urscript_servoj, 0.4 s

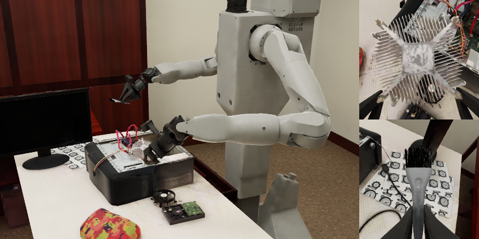R joints 24 -54 -11 117 -32 -29 11, 531 -405 257, 83 22 -51, 40 -88 26, 13. L joints 16 59 -23 -100 35 43 50, 565 283 250, 27 -65 -71, -81 -55 20, 82. Torso joints -203. Base. Head 0 48. Camera 936 1578 881, -32 -88 -34, -94 34 0
servoj([0.4210, -0.9343, -0.1934, 2.0337, -0.5595, -0.5147, 0.1865]) # right
rq_move(218) # right
servoj([0.2838, 1.0365, -0.4074, -1.7531, 0.6170, 0.7540, 0.8719]) # left
rq_move(22) # left
set_torso([-0.203])
set_base([0.000, 0.000, 0.0000])
set_head([0.0000, 0.8305])

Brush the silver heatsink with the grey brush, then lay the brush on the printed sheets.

servoj([0.2783, -0.8916, -0.1016, 1.9355, -0.6142, -0.6577, 0.1256]) # right
rq_move(255) # right
servoj([0.3646, 1.0541, -0.5469, -1.7203, 0.5661, 0.7782, 0.8279]) # left
rq_move(57) # left
